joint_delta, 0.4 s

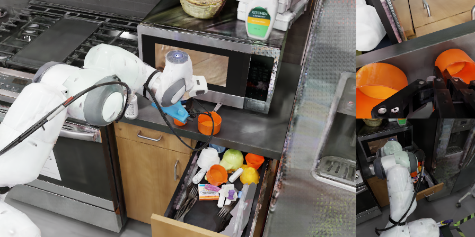R joints -4 51 -1 -81 8 149 -1, 793 -57 31, 27 4 -96, 17 98 9, 6. Camera -221 -540 981, 68 34 -65, 45 -89 0

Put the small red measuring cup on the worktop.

R504505496510495497505494
